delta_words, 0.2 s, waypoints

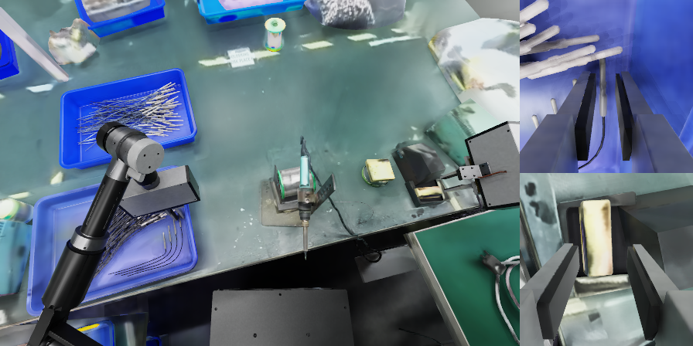R 453 545 203, -17 98 9, -4 -10 99, 25. L -207 620 140, 6 98 -20, 96 -1 27, 10. Camera 638, 0 92 39, 100 0 0

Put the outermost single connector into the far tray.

R left 1 down 2 near 1 tipaway 0 close 1 L left 1 down 2 tipaway 0 close 1
